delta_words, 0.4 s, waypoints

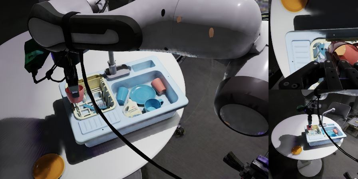R -182 595 500, 2 98 -19, -29 19 94, 5. Camera 772, 0 76 65, 100 0 0

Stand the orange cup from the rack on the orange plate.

R left 41 down 4 near 49 tipaway 5 ccw 17 tipleft 4 close 4
